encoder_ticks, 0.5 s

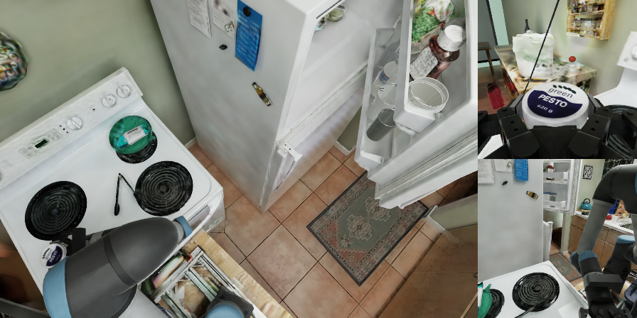R joints -117 -55 132 -228 -24 -28, -112 576 185, -66 72 -20, 74 68 0, 71. Camera 139 33 1099, 34 20 -92, 50 -86 0
719,1424,3555,-544,1780,1731,71

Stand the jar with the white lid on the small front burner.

733,1452,3544,-569,1798,1738,31
